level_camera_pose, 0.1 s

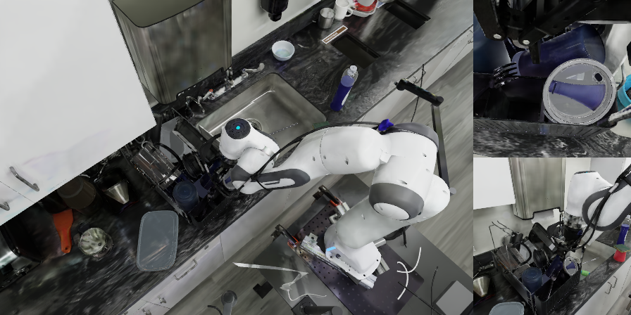R -31 1129 527, -10 99 9, 65 0 76, 88. Camera 1491, 0 89 46, 100 0 0
R492782382490599509565500576088

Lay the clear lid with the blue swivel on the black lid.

R492784382490599509564499577088
